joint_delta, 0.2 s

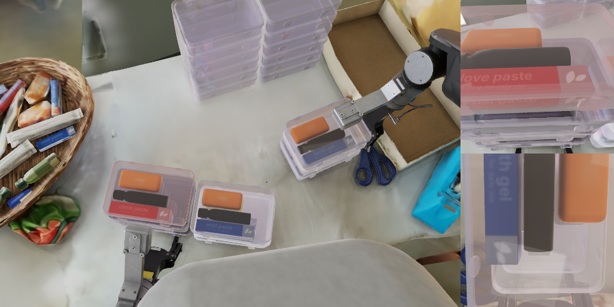R joints 54 57 -81 -70 4 -7 64, 405 -319 36, -5 27 -96, 98 22 1, 60. L joints 52 11 6 -118 4 17 -9, 246 161 21, 69 -24 -68, -33 -94 0, 60. Camera 105 34 897, 33 -6 -94, -19 -98 0

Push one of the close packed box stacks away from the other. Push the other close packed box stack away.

R484511503439519580476499 L448496504511499535493499
